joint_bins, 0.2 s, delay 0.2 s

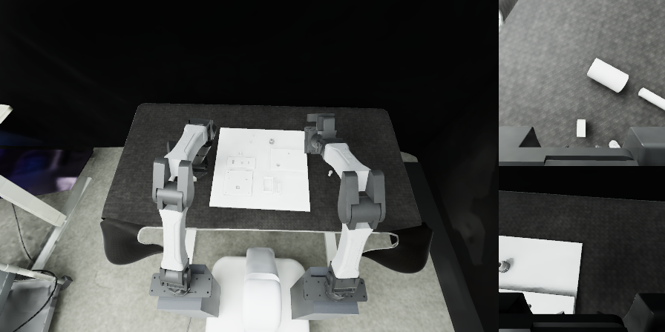R joints 4 116 83 -13 0 0, 512 -214 73, 70 4 -71, 6 -100 0, 41. L joints -7 128 107 -81 -26 -116, 402 235 52, -13 45 -88, 96 27 0, 35. Camera -122 18 969, 52 2 -85, 3 -100 -1

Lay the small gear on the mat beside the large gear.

137 138 144 120 127 127 126 128 128 128 128 128 128 118
